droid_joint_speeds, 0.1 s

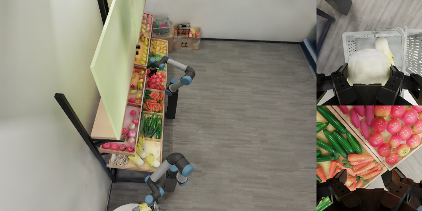R joints -206 -121 118 -87 -91 15, 303 -603 615, 0 -1 -100, -66 -75 1, 85. L joints -140 -87 130 -132 -87 191, 216 970 385, -5 3 -100, -47 88 5, 69. Camera 146 1296 2679, 2 -56 -83, -100 -5 1

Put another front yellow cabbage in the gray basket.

[0.00, 0.00, 0.00, 0.00, 0.00, 0.00, 0.00, 0.10, 0.63, -0.06, -0.48, -0.19, 0.04, 0.66]
